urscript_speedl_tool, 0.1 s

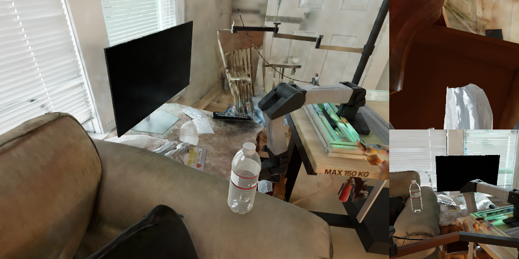R 324 809 791, -4 75 66, 99 14 -10, 50. Camera 638, 0 55 84, 100 0 0

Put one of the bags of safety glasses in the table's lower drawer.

speedl(in_tool([0.061, -0.037, -0.104, -0.01, -0.30, 0.04]), a=5)
rq_move(82)
